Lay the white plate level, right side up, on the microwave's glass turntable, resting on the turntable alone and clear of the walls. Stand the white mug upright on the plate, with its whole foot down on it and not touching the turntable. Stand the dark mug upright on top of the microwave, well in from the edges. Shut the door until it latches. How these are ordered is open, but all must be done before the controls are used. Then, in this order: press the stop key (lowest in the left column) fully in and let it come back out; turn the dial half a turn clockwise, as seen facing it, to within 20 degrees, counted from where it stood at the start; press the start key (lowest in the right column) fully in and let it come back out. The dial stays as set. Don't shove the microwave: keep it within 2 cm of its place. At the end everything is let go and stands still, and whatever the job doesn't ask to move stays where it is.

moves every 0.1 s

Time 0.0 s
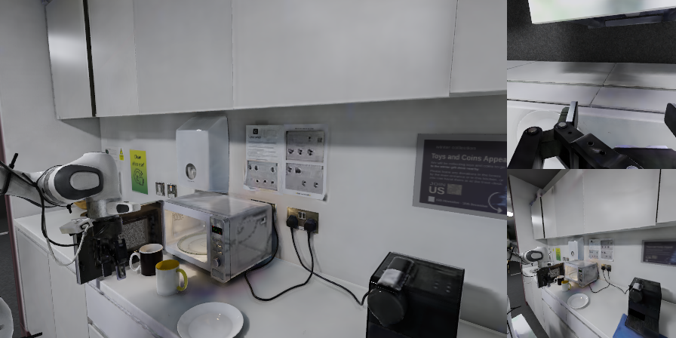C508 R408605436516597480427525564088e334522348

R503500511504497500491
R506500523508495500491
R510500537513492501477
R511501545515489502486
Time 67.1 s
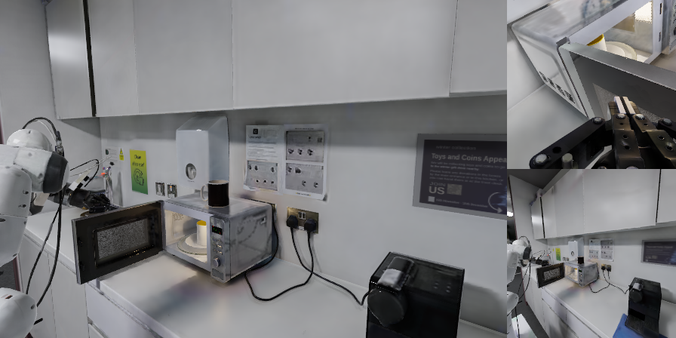C508 R362586544590538523513526404002e357526429

R504507495501503497498
R503506495500502498498
R502505497
R501502498
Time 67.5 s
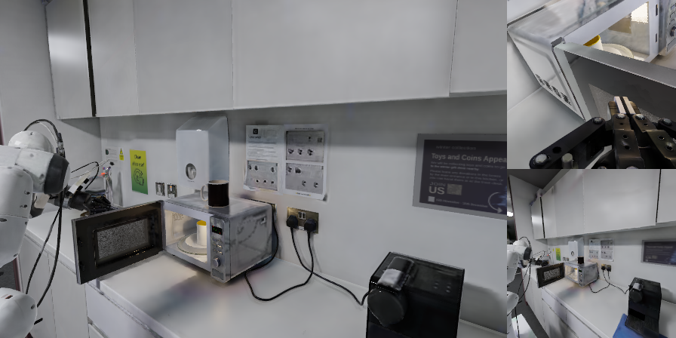C508 R363587543591536521512526404002e357527429

hold
hold
hold
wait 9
R508499490497498498498
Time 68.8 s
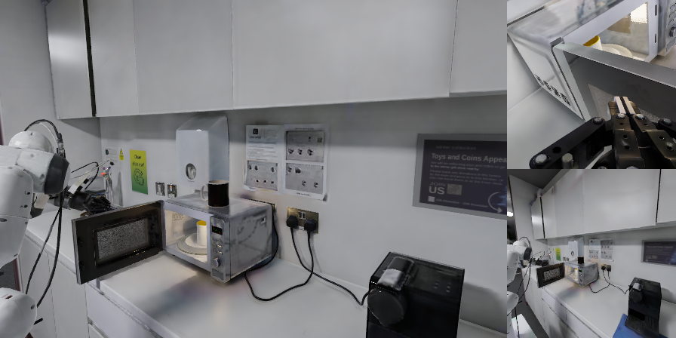C508 R363588543591536521512526404002e357526429

R516500480493496496498
R524501469488493493498
R530501462484491491498
R526502465485490492498
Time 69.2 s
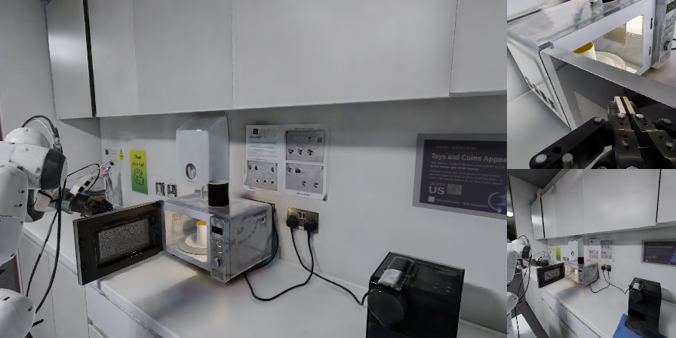C508 R369588536592532521517517403002e358523424

R531502463483490491498
R533503462481489490498
R527503469484491492498
R531502470483490492498
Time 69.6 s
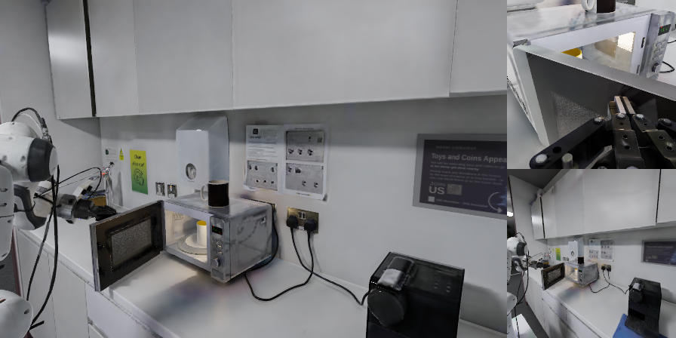C508 R377588528594527523523502403002e358518415

R534502472482490491498
R531501478484490492498
R536502479483491491498
R540502480482491490498
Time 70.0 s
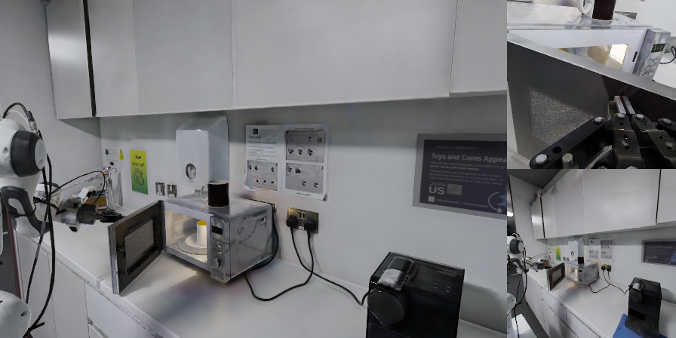C508 R385589521594522525528486405002e358514407

R535502483484491492498
R539503485483492492498
R542503486482492491498
R538502489484492492498
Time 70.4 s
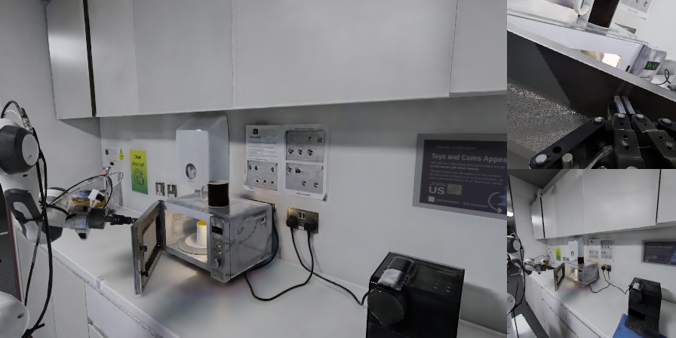C508 R398589516595516528532467411002e358513401

R542504491483492492498
R543504494482492491498
R541504496483493492498
R543505499483494492498
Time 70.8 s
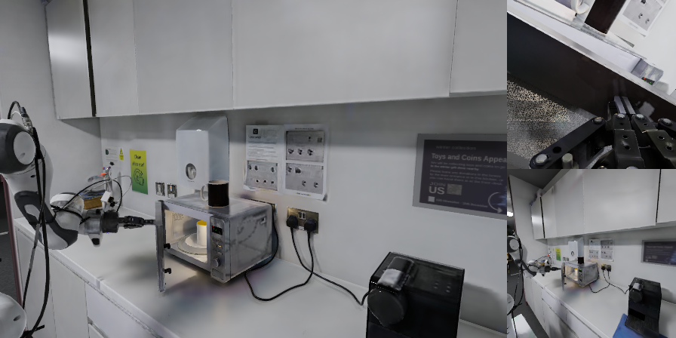C508 R411590515595510531532451419002e359512399

R544505503482494492498
R542505505483494492498
R543507509483495492498
R544509513482495492498
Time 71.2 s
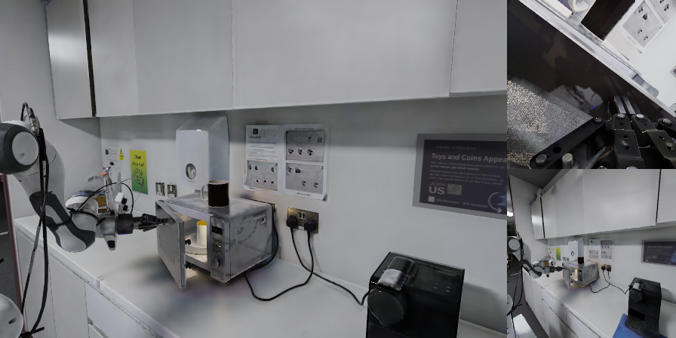C508 R424589515594504533528437428002e362512399

R542512516482496492498
R539513519484496494498
R535513522486497496498
R528512523490498498498
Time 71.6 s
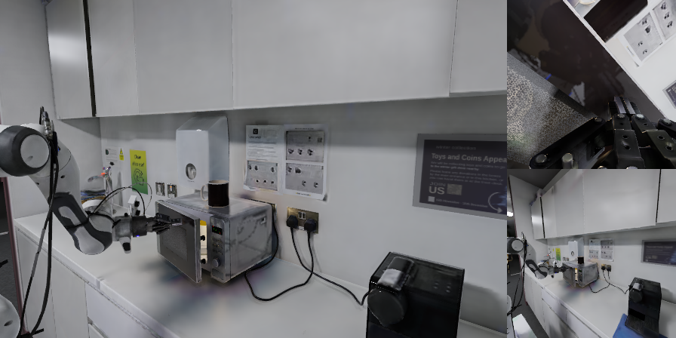C508 R435589517594500535524426437002e366513403

R523510523492498500498
R519510523494498501498
R518509523495498502498
R517509523496499502498
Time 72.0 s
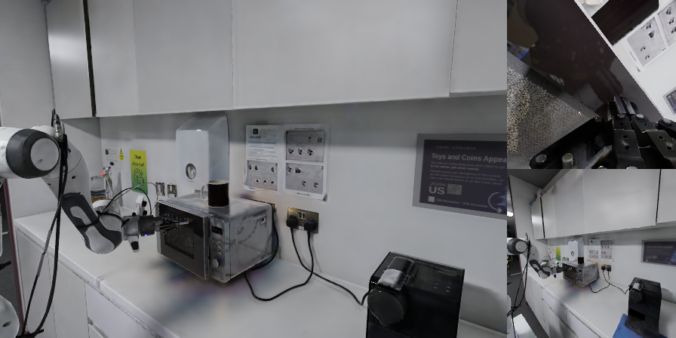C508 R440590521593499536523424439002e369514406

R517509523496499502498
R517509524496499502498
R518509526496498502498
R517509525496498502498
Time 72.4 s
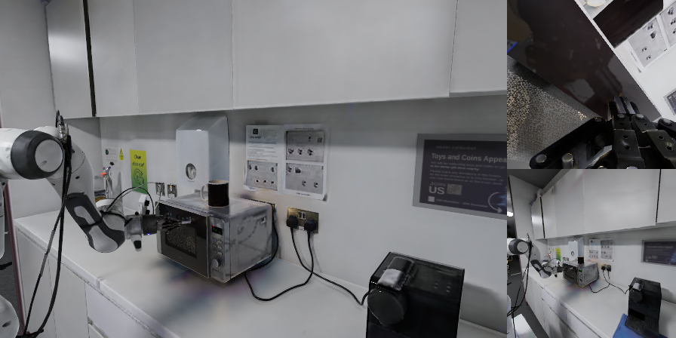C508 R442590523594499535522424439002e370515408

R516509524496498502498
R511509518496498503498
R507509513496498503498
R504509510496498503498
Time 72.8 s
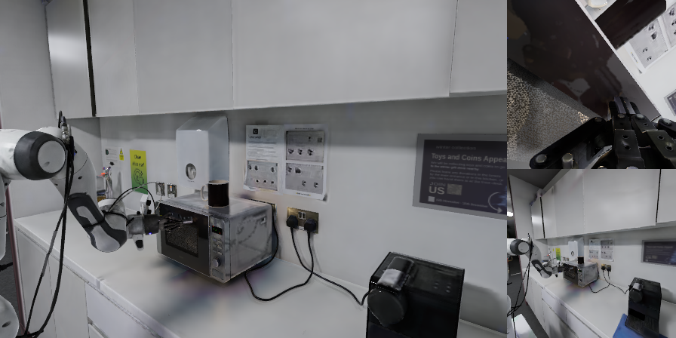C508 R443590524594499535522424439002e371515409

R503509509496498503498
R501509507496498503498
R500509504496498503498
R498509502496498503498
R496509500496498503498
R496509499496498502498
R497508499496498502498
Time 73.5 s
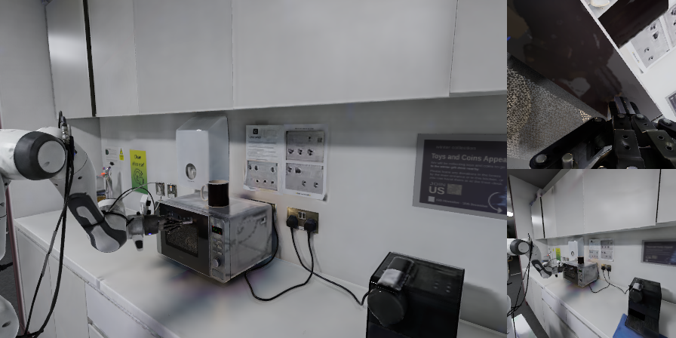C508 R442590524594500535523424439002e371515409

R497507499497498502498
R497506500497498502498
R497505500497499502498
R497505500497499502498
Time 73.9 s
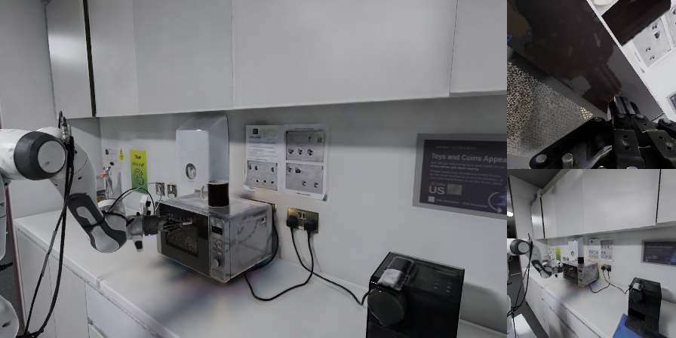C508 R442591524593501536524424440002e371515409

R498504500497499501498
R499502499
hold
hold
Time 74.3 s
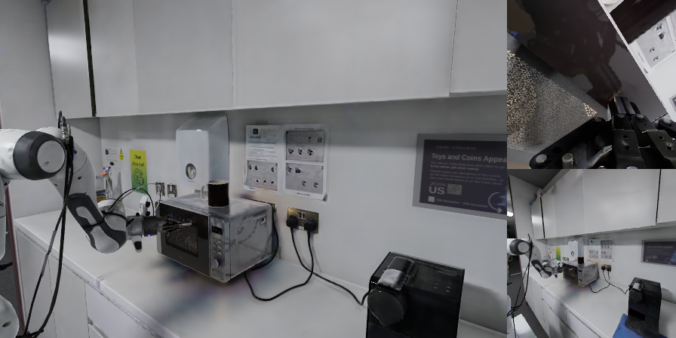C508 R442592524593502537525423442002e371515408

hold
hold
hold
hold
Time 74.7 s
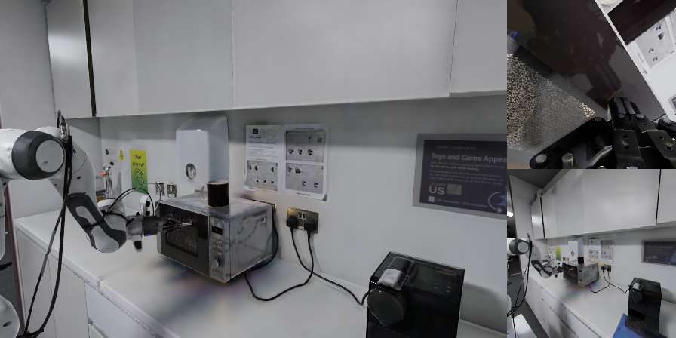C508 R442592524593502537525422442002e370515408

hold
R494501493
R489501486
R491507476496498498498
R496511469492495495498
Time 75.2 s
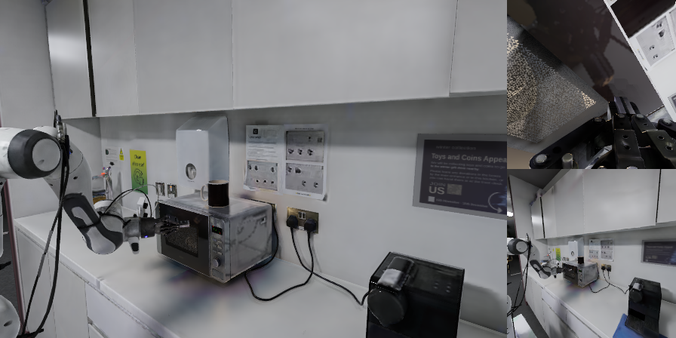C508 R440594520593503537525421444002e369514406

R510518468487493492498
R522522472484490489498
R522517482487492491498
R525519484486491491498
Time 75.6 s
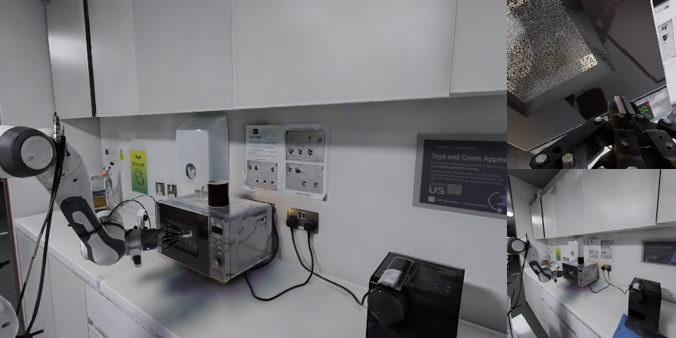C508 R445600512590501543521412457002e369513403

R525520486484490490498
R527523483482489488498
R528525479480488488498
R527525477479488488498
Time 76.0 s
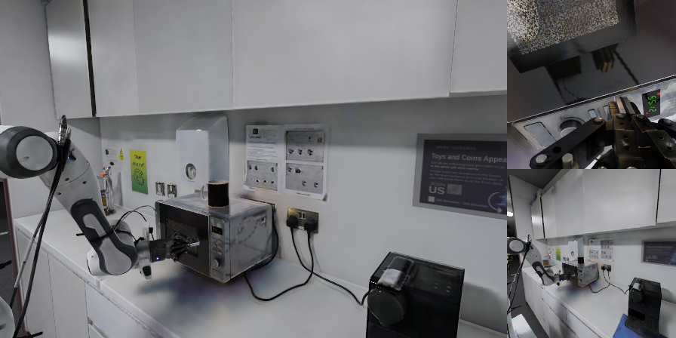C508 R453606505586500551514404476002e372513402

R523524478479488489498
R515517485485491492498
R514514490487491493498
R512511496489491493498
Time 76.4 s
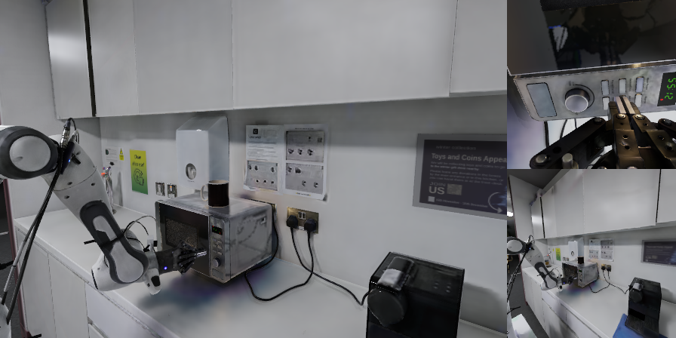C508 R459612499581502558507400493002e374513401

R513511497490491493498
R511509499493493495498
R509509505495495497498
R507509512497497499498
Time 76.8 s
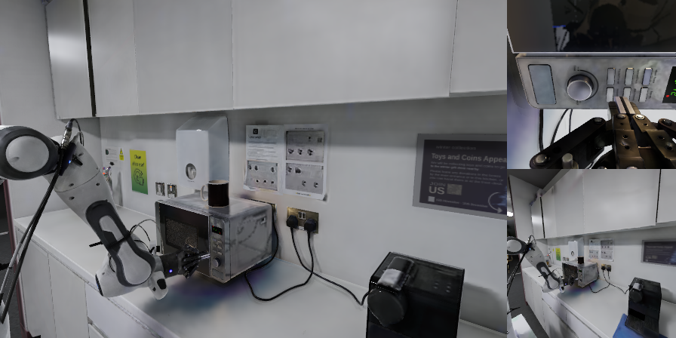C508 R462613496579502561503400500002e376513400

R507508516498497499498
R508508518499497500498
R510508519
R511508519
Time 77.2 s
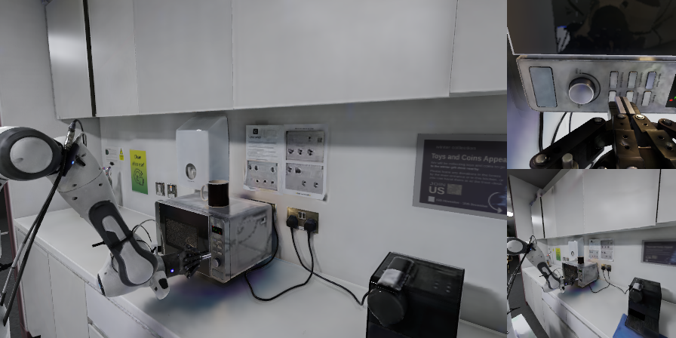C508 R463613498579502562502400501002e377514401

R511508519
R509508516
R508507514
R506507512
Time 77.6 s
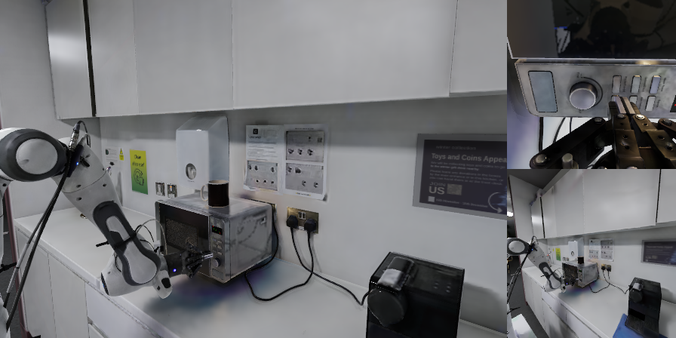C508 R465614499579502562502400501002e378514403

R505506511
R505505511
R505505511
R505505509
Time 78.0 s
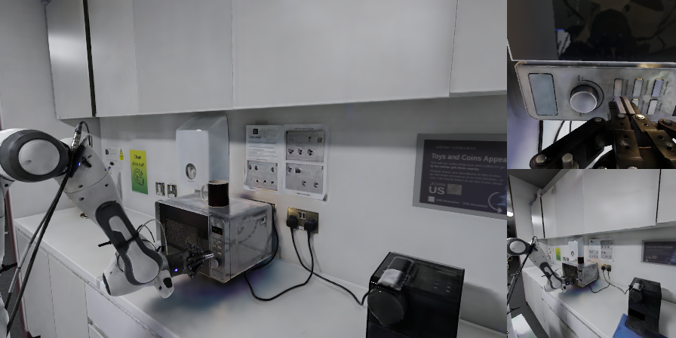C508 R465614501578503563502400502002e379515404

R503505507
R501503504
R498501503
R498499501
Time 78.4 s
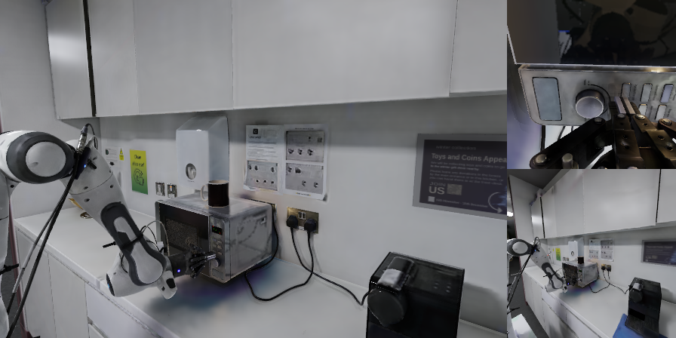C508 R466616502577503563502400502002e381516405

R498498500
R498498498
R499498498
R499498498
R499498498
R499498498
R499498498
R499498498
R499498498
R499498498
R499498498
R499498498
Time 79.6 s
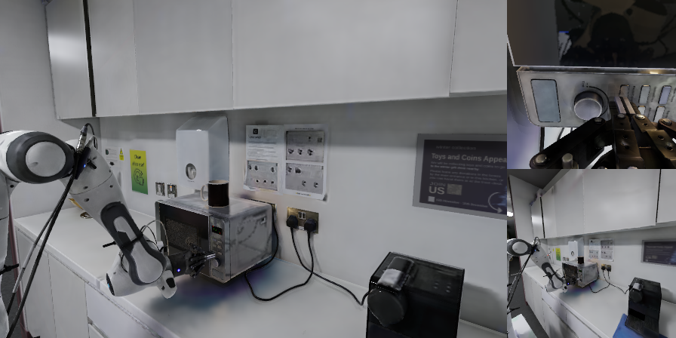C508 R466616503577503563502400502002e381516405

R499499498
R499500498
hold
hold
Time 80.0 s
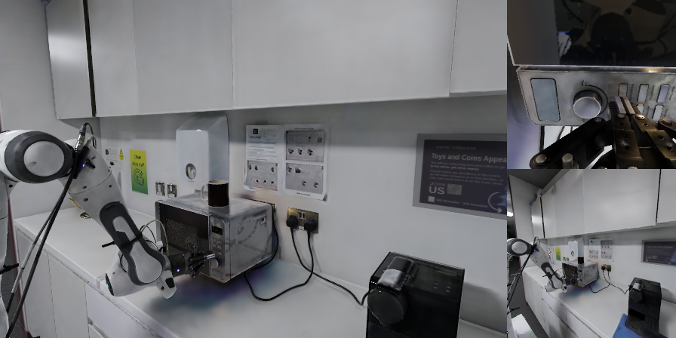C508 R466615502577503563502400502002e381516405

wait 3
R502500502
R503501504
R505501506
R506501508
R508501510
R509502511
R510503512
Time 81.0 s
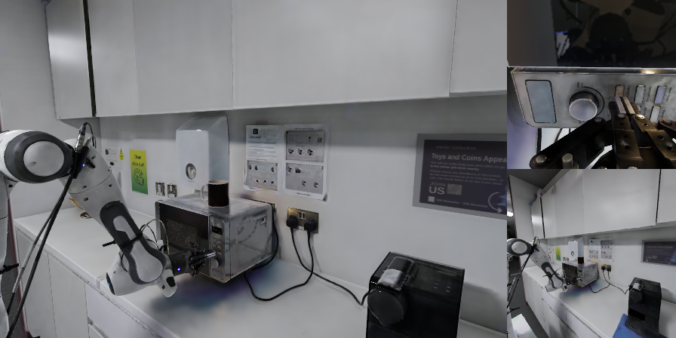C508 R466614503577502563502400501002e381516405

R510505513
R509507512
R508508510
R507509509
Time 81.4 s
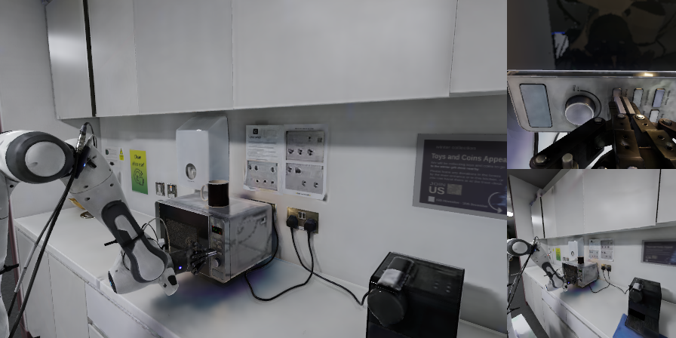C508 R467614504577502563502400500002e381516405

R507509508
R507508507
R507508507
R506508507
R506508506
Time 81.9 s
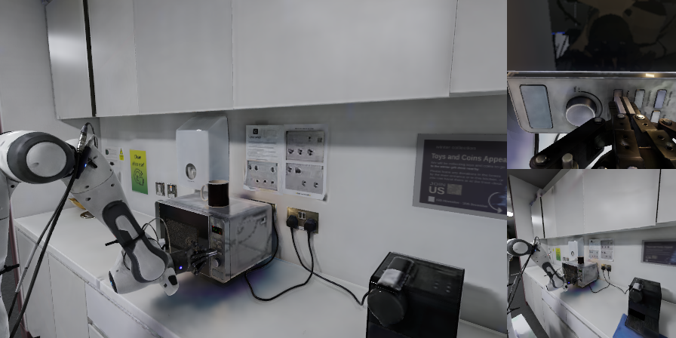C508 R468614504577502563502400500002e381516405

R506508506
R502507502
R498506497
R491504489
R484502481
R482506477498500500514
R481510474498500501511
R486511480499500501526
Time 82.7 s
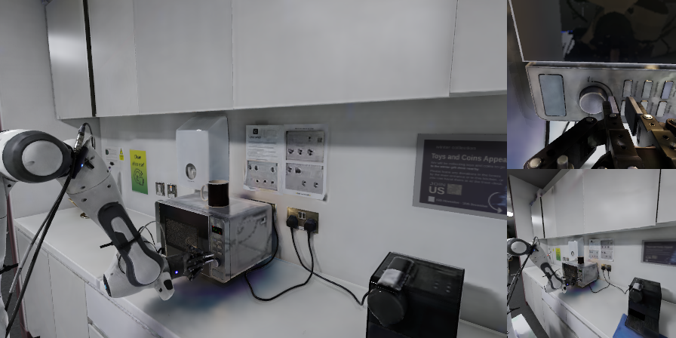C508 R465618500577505563504400503015e380515404

R492511486499501501517
R497512491500501501533
R500514494500501501523
R504514499500501501521
